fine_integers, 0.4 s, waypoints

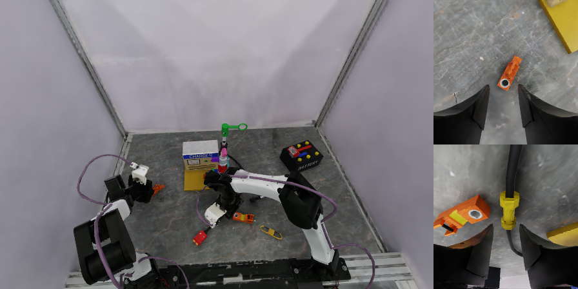R 264 -8 31, -5 1 -100, 68 73 -3, 42. L 346 371 66, 77 -30 -56, -38 -92 -4, 48. Camera -123 67 893, 65 -2 -76, -5 -100 -2
26393,-778,3148,-11285,-28833,172,4219,34631,37059,6593,25952,-5471,13922,4800

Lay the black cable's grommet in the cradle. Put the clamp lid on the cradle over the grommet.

27235,-802,4684,-10837,-29400,7,4330,35245,36713,4456,23133,-10680,10924,4842
